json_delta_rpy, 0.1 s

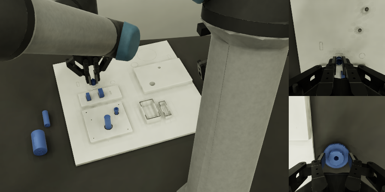R 524 -321 34, 1 0 -100, 15 -99 0, 48. L 588 29 47, 0 0 -100, 15 -99 0, 12. Camera -126 4 716, 67 -12 -73, -17 -98 0

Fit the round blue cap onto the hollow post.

{"right": {"position": {"x": 0.0, "y": 0.0, "z": -0.3}}, "left": {"position": {"x": -0.5, "y": -0.1, "z": -0.4}, "grip": 0.00}}
